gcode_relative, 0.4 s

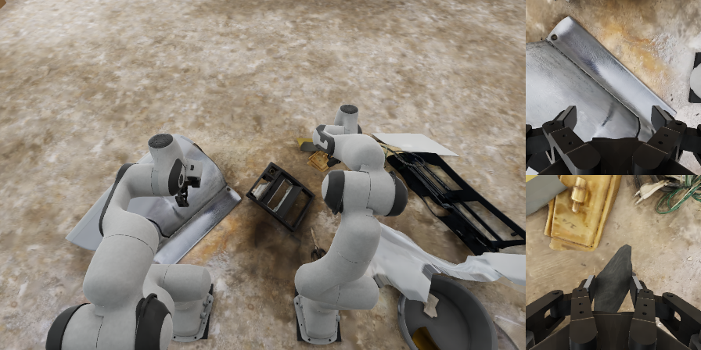R 620 -375 174, 0 -7 -100, -52 -85 6, 40. L 329 263 313, 1 -2 -100, -100 -2 -1, 85. Camera -167 -16 1246, 54 -1 -84, 2 -100 2

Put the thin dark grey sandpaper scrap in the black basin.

T1 G91 G1 X-3.9 Y-20.9 Z14.0 A-0.2 B0.1 C-3.0 S0.0
